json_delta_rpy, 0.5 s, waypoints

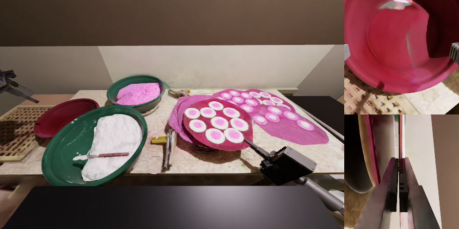R 403 -328 103, 80 60 0, 2 -2 100, 2. L 551 624 244, 26 -22 -94, -65 -76 0, 92. Base. Head 0 45. Camera 143 -1 537, 70 0 -71, 0 -100 0

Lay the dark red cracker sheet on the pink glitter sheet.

{"right": {"position": {"x": 3.4, "y": 8.2, "z": -3.2}, "rotation": {"roll": -1.5, "pitch": -0.5, "yaw": 1.1}, "grip": 0.00}, "left": {"position": {"x": 0.0, "y": -0.1, "z": 0.0}, "rotation": {"roll": -0.1, "pitch": 0.1, "yaw": 0.0}}}
